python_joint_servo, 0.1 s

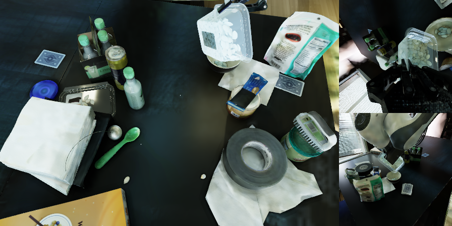R joints 33 12 -6 -124 -49 113 71, 519 86 228, 19 -71 -68, 29 70 -65, 9. Camera 999 -49 594, -46 0 -89, 0 100 0
arm.servo_j([0.584, 0.209, -0.104, -2.172, -0.862, 1.970, 1.240])
arm.gripper.move(0.009)

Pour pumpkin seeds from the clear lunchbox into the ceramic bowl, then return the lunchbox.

arm.servo_j([0.548, 0.185, -0.120, -2.170, -0.807, 2.022, 1.138])
arm.gripper.move(0.000)
